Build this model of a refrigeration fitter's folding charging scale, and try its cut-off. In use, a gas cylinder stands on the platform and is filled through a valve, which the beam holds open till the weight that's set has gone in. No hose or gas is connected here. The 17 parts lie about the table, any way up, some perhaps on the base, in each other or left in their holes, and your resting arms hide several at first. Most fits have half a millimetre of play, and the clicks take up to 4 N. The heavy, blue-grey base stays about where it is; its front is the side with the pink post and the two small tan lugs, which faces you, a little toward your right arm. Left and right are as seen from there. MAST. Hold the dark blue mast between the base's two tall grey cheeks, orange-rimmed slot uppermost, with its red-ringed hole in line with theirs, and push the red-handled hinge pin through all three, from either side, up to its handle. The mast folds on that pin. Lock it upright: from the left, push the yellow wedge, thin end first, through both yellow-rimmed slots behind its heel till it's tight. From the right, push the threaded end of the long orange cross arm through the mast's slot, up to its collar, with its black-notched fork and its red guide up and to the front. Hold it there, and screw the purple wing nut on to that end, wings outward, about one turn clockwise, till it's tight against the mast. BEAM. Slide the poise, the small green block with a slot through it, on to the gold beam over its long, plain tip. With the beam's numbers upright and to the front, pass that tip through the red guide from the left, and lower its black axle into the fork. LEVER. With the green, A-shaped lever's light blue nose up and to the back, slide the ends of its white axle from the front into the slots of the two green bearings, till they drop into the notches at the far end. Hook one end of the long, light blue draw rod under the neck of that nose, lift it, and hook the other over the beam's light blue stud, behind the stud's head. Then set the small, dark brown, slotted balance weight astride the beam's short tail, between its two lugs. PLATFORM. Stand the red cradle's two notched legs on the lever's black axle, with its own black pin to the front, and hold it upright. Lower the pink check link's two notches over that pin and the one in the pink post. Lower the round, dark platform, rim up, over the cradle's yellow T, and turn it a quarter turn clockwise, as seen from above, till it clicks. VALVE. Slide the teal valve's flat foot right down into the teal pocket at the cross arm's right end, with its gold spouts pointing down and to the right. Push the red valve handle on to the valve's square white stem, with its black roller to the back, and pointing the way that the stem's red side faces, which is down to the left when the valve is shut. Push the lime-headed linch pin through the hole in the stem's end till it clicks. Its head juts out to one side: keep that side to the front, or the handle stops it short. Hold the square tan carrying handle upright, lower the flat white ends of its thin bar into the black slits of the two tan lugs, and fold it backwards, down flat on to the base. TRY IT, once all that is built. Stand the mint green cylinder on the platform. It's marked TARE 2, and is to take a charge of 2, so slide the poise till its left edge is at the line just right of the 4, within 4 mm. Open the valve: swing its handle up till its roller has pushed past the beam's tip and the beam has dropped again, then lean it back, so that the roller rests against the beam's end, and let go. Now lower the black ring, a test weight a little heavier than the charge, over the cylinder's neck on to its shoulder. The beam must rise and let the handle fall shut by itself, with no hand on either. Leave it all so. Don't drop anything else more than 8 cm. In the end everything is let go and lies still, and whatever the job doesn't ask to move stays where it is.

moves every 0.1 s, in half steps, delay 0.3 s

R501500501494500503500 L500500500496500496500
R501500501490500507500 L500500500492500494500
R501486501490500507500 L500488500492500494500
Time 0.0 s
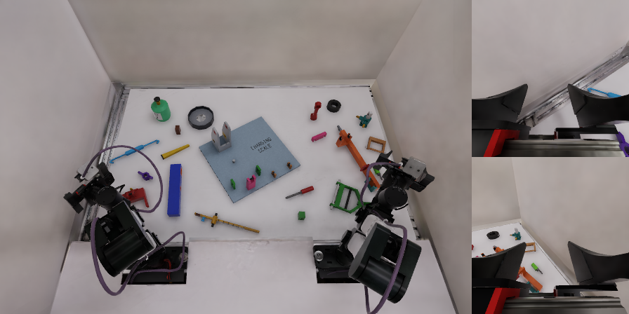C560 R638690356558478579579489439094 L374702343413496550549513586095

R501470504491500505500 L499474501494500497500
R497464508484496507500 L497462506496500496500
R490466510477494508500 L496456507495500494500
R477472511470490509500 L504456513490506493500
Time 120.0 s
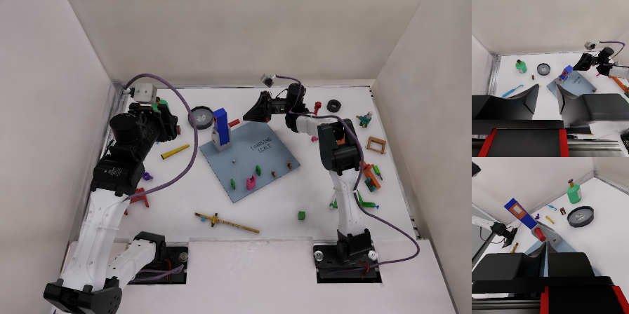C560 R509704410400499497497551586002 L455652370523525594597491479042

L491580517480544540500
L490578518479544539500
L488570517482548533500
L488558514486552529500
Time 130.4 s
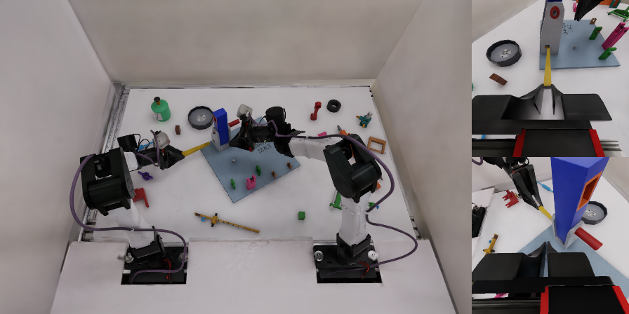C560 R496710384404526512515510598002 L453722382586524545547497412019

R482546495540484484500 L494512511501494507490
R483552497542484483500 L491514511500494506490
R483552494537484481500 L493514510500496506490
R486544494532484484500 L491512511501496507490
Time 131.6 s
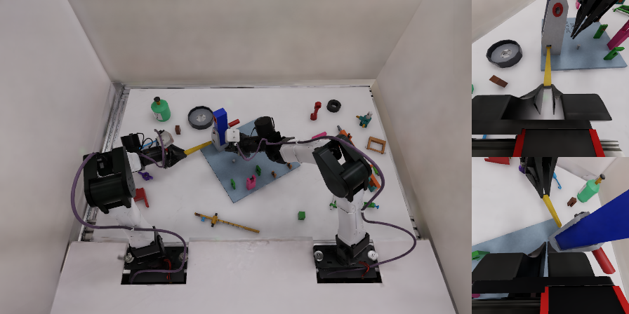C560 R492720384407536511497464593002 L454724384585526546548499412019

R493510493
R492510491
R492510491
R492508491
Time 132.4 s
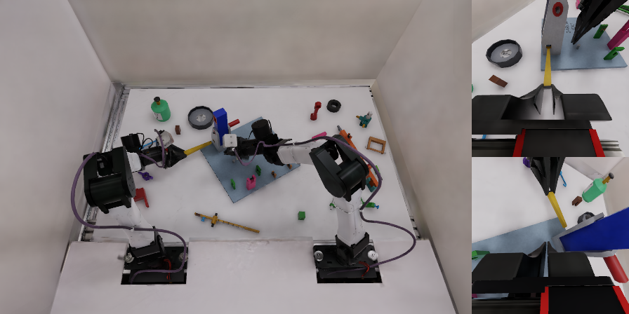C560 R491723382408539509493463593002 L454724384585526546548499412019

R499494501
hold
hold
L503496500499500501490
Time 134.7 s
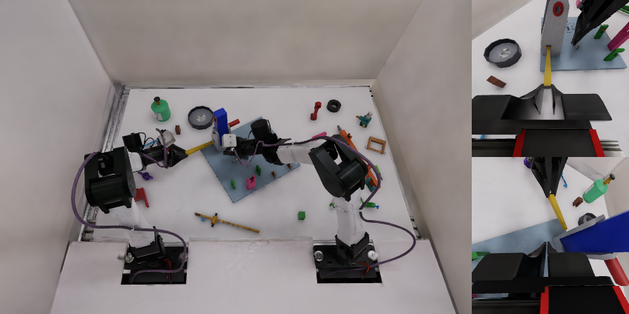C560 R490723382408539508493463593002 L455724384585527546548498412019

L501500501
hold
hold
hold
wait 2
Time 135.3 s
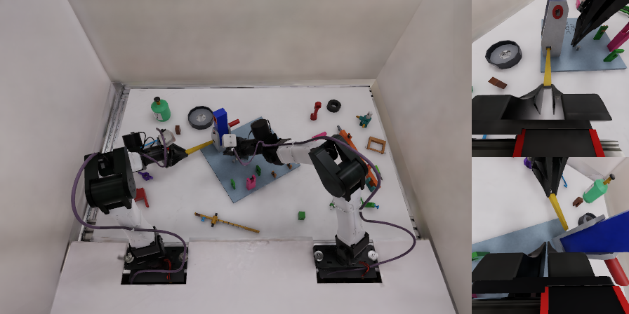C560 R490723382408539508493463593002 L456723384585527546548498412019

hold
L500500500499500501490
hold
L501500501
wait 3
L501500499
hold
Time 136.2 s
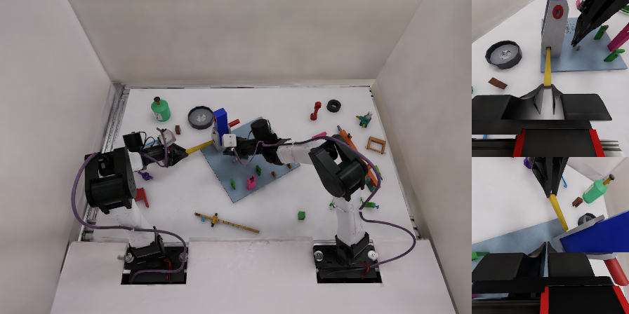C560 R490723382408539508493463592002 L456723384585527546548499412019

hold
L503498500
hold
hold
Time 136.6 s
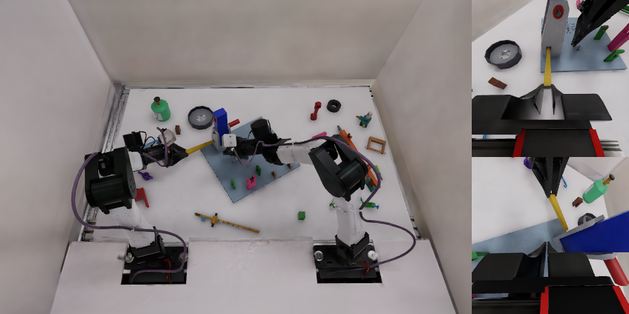C560 R490723382408539508493463592002 L456723384585528546548498412019

L501498501
hold
hold
L501500501
L503500503
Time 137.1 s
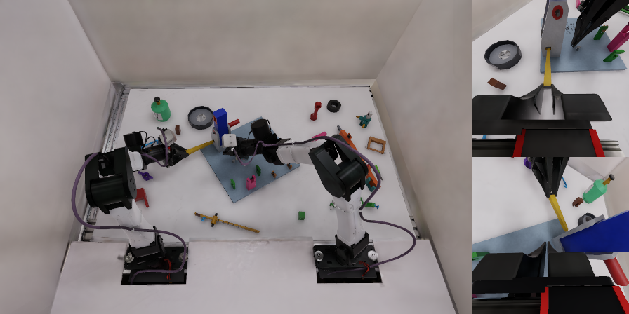C560 R490723382408539508493463592002 L456723384585528546548498412019

hold
hold
hold
hold
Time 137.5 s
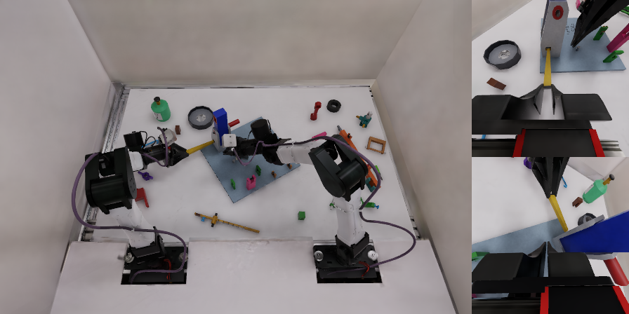C560 R490723382408539508493463592002 L457723384585528545548497412019

L500502500
hold
L503502500
hold
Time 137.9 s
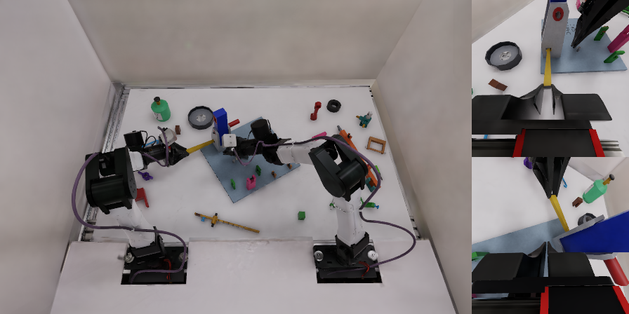C560 R490723382408539508493463592002 L457723385585527546548498412019

L503504500
L503504500
L503504500
L506504500
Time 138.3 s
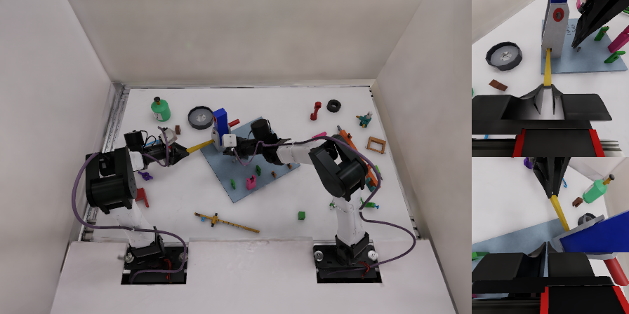C560 R490723382408539508493463592002 L457723385585527546548499412019

L510504502
L513504505
L511504503
L507504502
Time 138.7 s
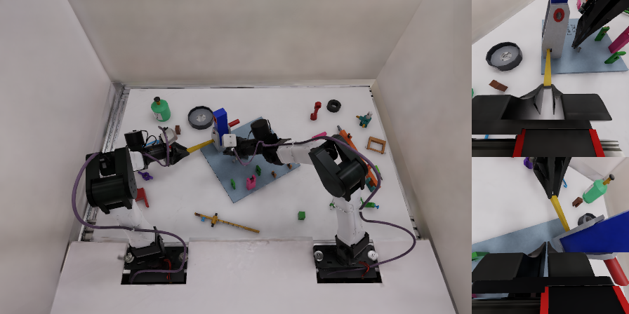C560 R490723382408539508493463592002 L457723385584528546548499412019

L504504499
L501504499
L501504499
L501504499
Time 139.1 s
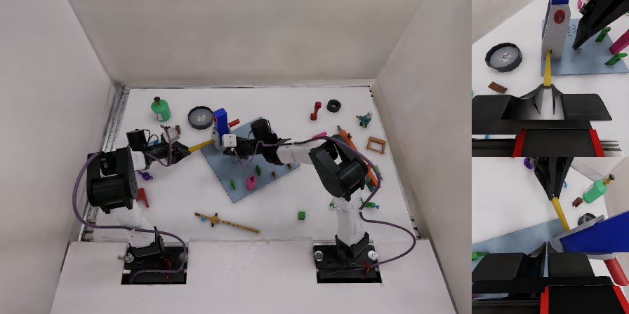C560 R490723382408539508493463592002 L458723386584528546549498413019

L501504499
L501504499
L503504497
L503504497
L503504494
L503502494
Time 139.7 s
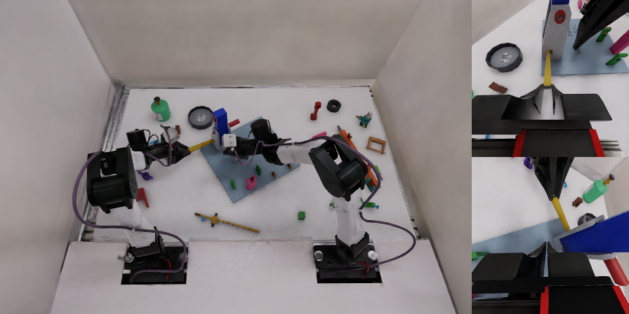C560 R490723382408539508493463592002 L458723386584528547549499413019

L503502494
L503502494
L503502494
L503502494
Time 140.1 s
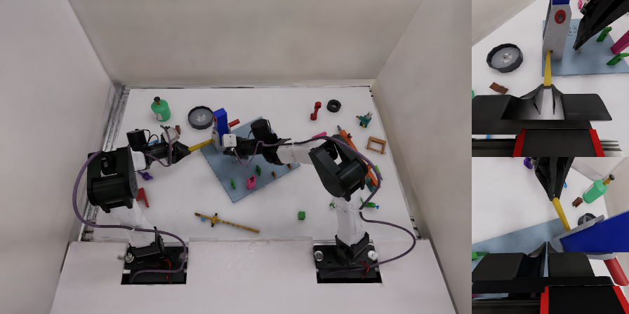C560 R490723382408539508493463592002 L458723387584528546548499413019

L502502496
L502502496
hold
L500502497
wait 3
L504502502
L510502505
L514502509
L517500512
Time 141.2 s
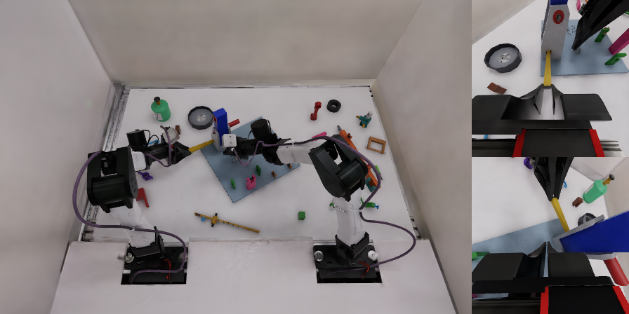C560 R490723382408539508493463592002 L459723386585527546548498412019

L518500513
L519500515
L519500515
L519502515
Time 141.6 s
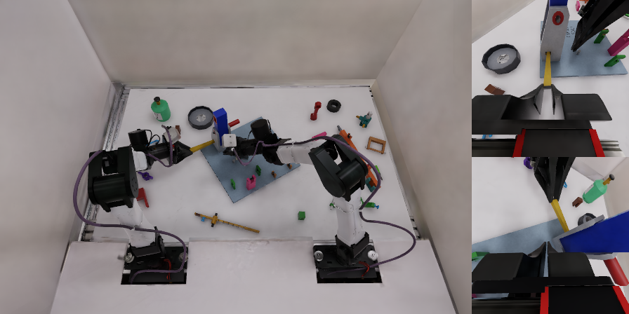C560 R490723382408539508493463592002 L460723386585527545548497412019

L519502515
L522500515
L522500515
L522500515
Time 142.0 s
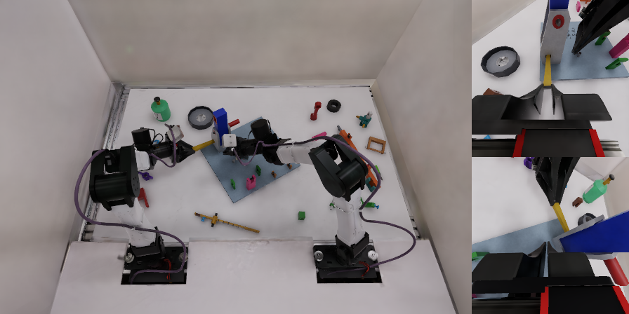C560 R490723382408539508493463592002 L463723388585527545548498412019

L522500515
L524500516
L524500516
L524500516
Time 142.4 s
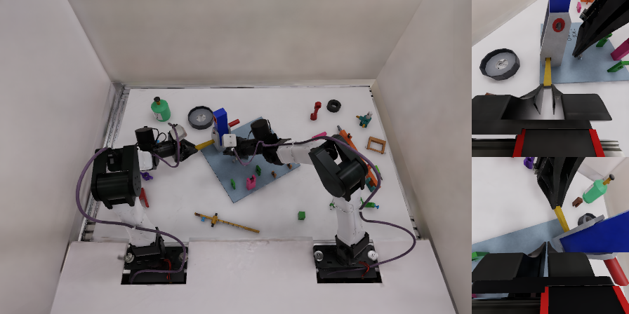C560 R490723382408539508493463592002 L465723389585527546548498412019

L525500518
L525500518
L525500518
L524500516
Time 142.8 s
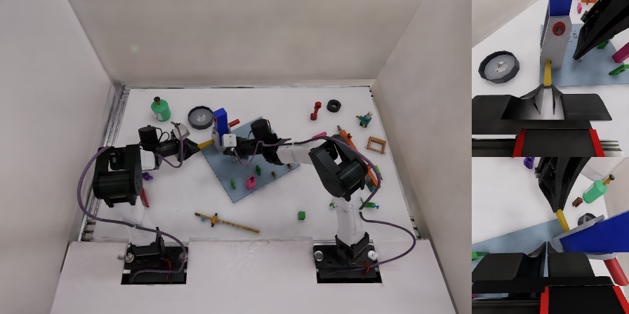C560 R490723382408539508493463592002 L467723390585527546548499412019

L526500519
L500500500
L500500500500500500490
hold
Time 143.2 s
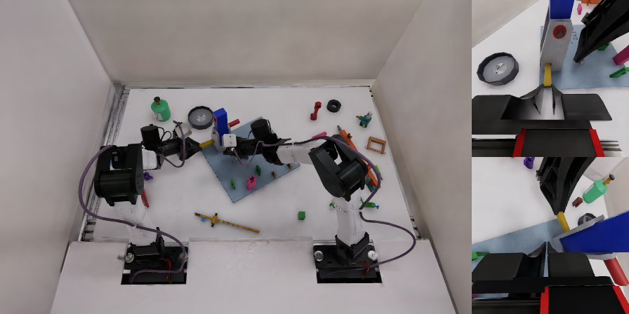C560 R490723382408539508493463592002 L469723391585527546548498412019

hold
L503500500500500500514
L503500500500500500512
L501500499500500500511
hold
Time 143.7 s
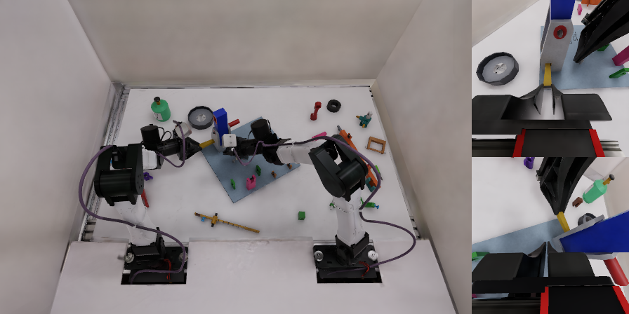C560 R490723382408539508493463592002 L469723391585527546548497412019

L496502504
L496502504
L489498497501500501500
L483492488503502503500
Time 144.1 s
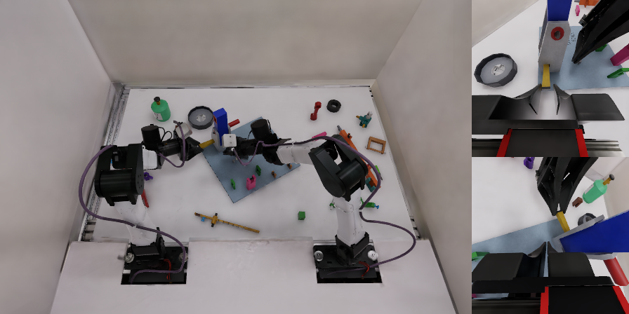C560 R490723382408539508493463592002 L469723390586526544547497412030

L474494481501504501500
L471492475
L471486481
L474478486507502502500
L478474494507500502500
L475472496507500502500
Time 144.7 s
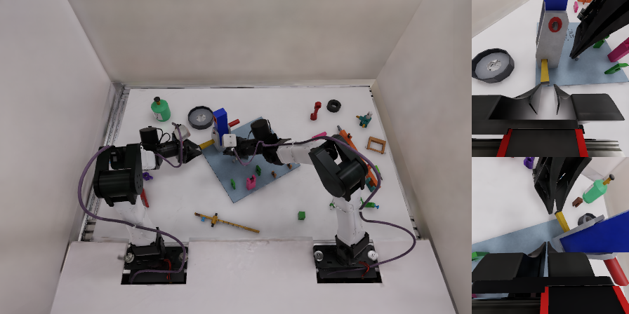C560 R490723382408539508493463592002 L467725388586528543546494411030

L475472499510498502500
L473472501510498502500
L474470502510498502500
L477472502510500502500
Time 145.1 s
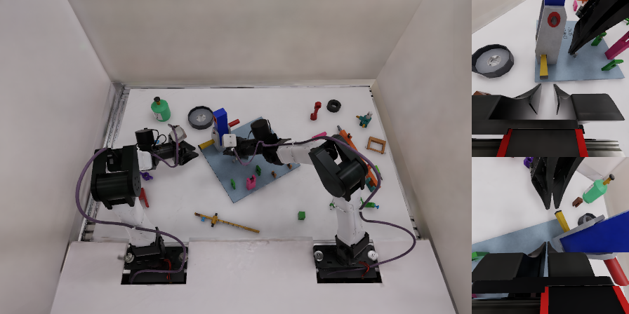C560 R490723382408539508493463592002 L464724386586528543546493412030

L483474502510500502500
L489474505510500502500
L493474507511500503500
L493474507513500502500
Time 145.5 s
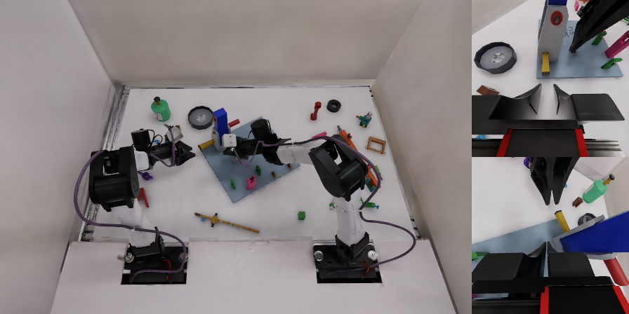C560 R490723382408539508493463592002 L462724385585528544548493412030

L493474507513500502500
L493478507510500502500
L493486504507500502500
L497496503
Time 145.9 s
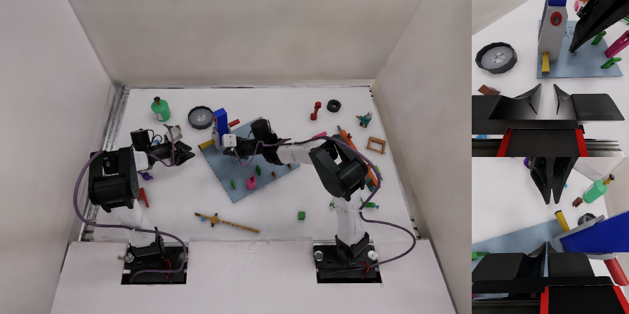C560 R490723382408539508493463592002 L462723385585528544548494412030

hold
hold
hold
L503512503494496511476
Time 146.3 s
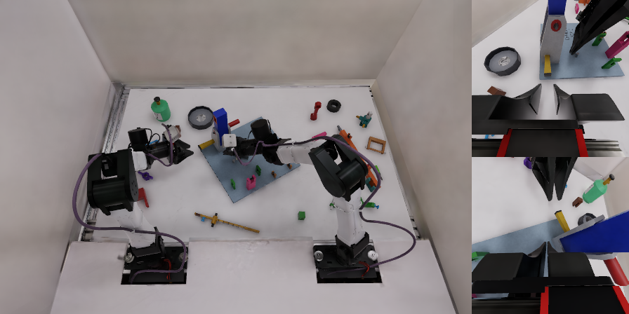C560 R490723382408539508493463592002 L461720386585527545548498412030

L504522504489490521476
L505522509489490524484
L507514513492490524500
L505508514494492520500
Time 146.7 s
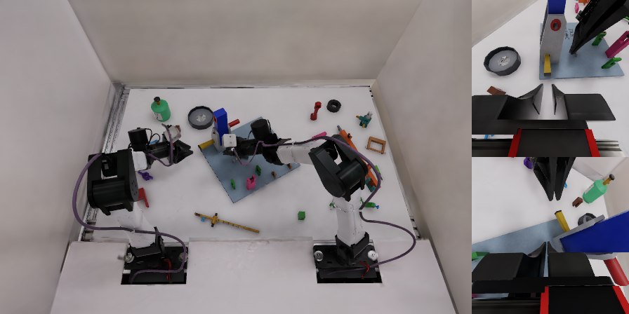C560 R490723382408539508493463592002 L460722385584529546549497413003

L502506514495492518500
L505504514495494515500
L507504516497494514500
L509500519498494513500
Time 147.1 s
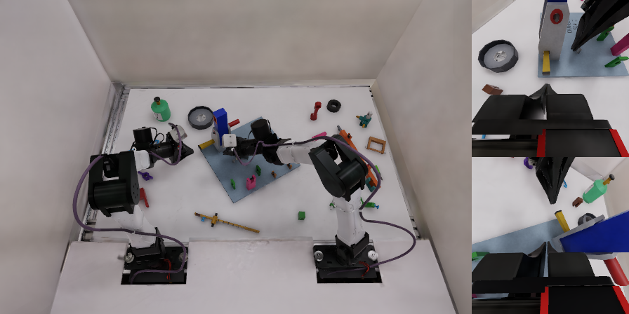C560 R490723382408539508493463592002 L462723386581538546551497414002

L509498519500494508500
L511496520501496507500
L512496519501496504500
L509496519
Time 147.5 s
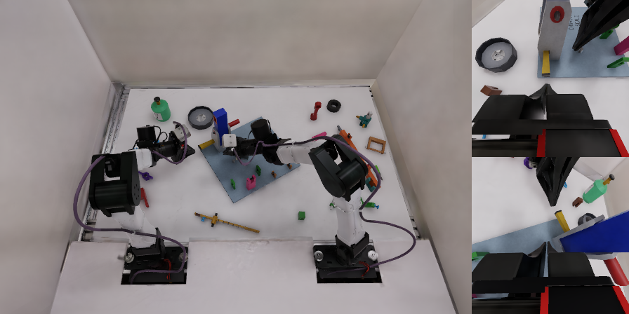C560 R490723382408539508493463592002 L464724386579541546551498414002

L505496517
L501496518501494504500
L501496518501494504500
L499496517501494504500
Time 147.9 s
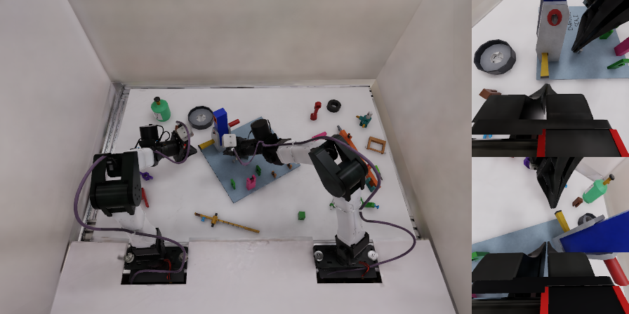C560 R490723382408539508493463592002 L465724386579542545550498413002

L499496517
L501496516
L500498511
L498500507
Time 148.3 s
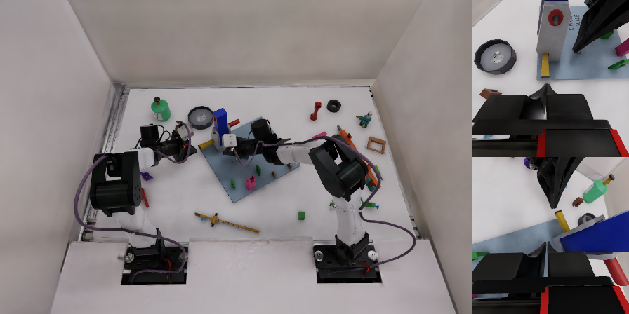C560 R490723382408539508493463592002 L465724387578543545551499414002

hold
hold
hold
hold
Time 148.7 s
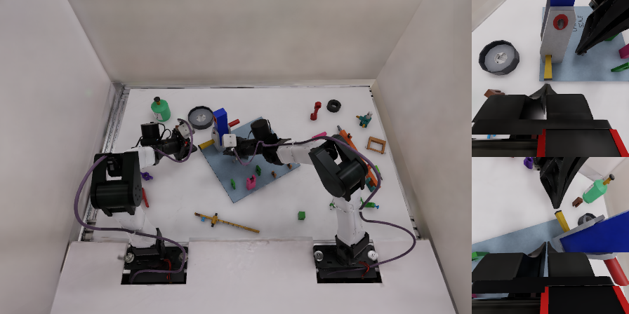C560 R490723382408539508493463592002 L465723389577543547553500415002

L504502502
L508502503
L511502506500502497500
L514502506
L513502505
L513502502500504497500
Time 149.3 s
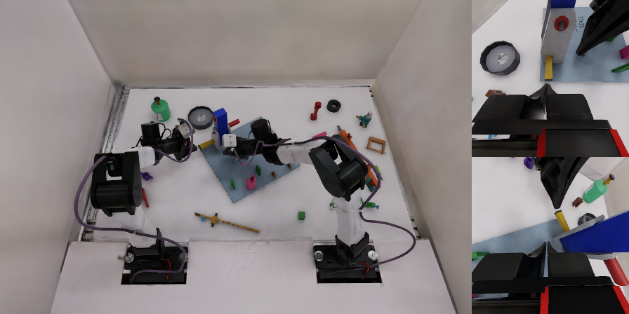C560 R490723382408539508493463592002 L466723389577543547552500415002

L511500503
L513500505
L514502503501504499500
L517504503
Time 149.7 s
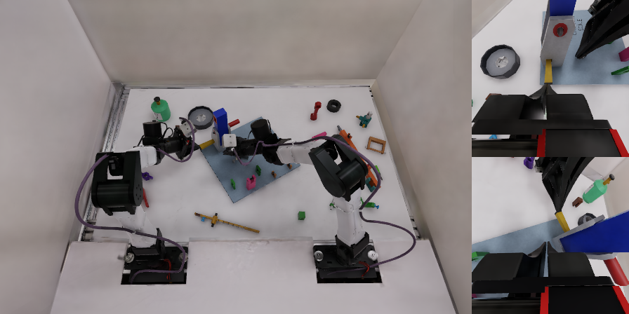C560 R490723382408539508493463592002 L467722390577542547552501415002

L516506502
L517508501
L518510502
L516514502
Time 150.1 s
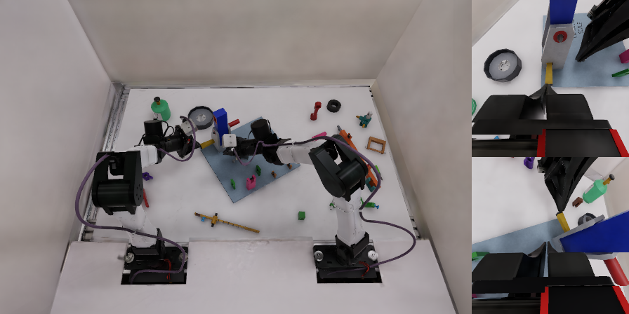C560 R490723382408539508493463592002 L468721391578541548551503414002

L513514505
L510514505
L507514502
L504514499
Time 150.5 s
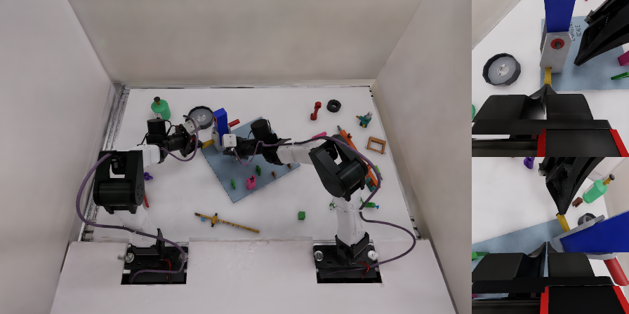C560 R490723382408539508493463592002 L471720392579540547550503413002

L501514499
L500514497
L500514497
L500514497
